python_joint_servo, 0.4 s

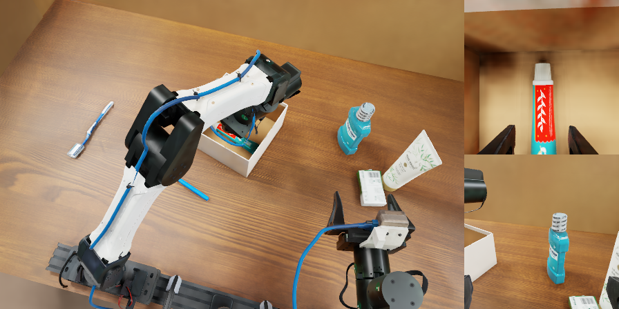R joints 5 2 0 0 -7 -2, 243 -211 202, 98 19 -4, 19 -98 3, 97. L joints -31 134 113 -75 -26 -103, 410 95 73, 13 43 -89, 95 -31 -1, 40. Camera -17 -22 823, 41 11 -90, 27 -96 1
right.servo_j([0.088, 0.035, 0.008, -0.004, -0.118, -0.034])
right.gripper.move(0.097)
left.servo_j([-0.544, 2.346, 1.972, -1.307, -0.457, -1.798])
left.gripper.move(0.040)

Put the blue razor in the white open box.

left.servo_j([-0.594, 2.003, 1.858, -1.481, -0.370, -1.826])
